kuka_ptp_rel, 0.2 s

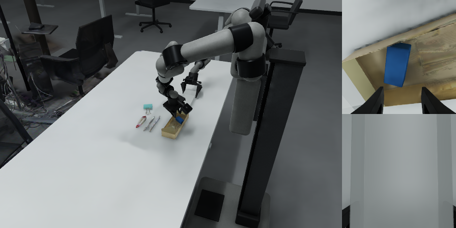R joints -43 73 -77 -90 13 -16 -41, 312 -284 20, 0 50 -87, 100 -1 0, 75. L joints -77 16 -105 -85 -51 -35 -21, 311 -25 56, -10 -21 -97, 46 85 -24, 35. Camera -34 1058 870, 27 -77 -58, -95 -33 0

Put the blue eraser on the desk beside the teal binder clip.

R: GRIP(68.0)
L: PTP_REL {A1 0.35, A2 -2.00, A3 -0.27, A4 1.14, A5 -3.82, A6 -2.49, A7 2.35}
L: GRIP(38.8)
